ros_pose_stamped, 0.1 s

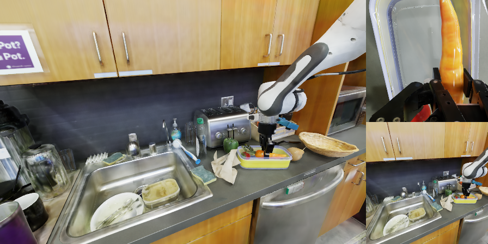R 436 41 62, -12 5 -99, -85 52 13, 31. Camera -17 600 485, 89 -30 -34, -34 -94 -6
pose: {position: {x: 0.4364, y: 0.0414, z: 0.0622}, orientation: {x: 0.488, y: -0.870, z: -0.050, w: 0.041}}
gripper: {position: 0.0313}

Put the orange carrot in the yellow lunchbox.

pose: {position: {x: 0.4428, y: 0.0420, z: 0.0377}, orientation: {x: 0.493, y: -0.868, z: -0.048, w: 0.036}}
gripper: {position: 0.0003}
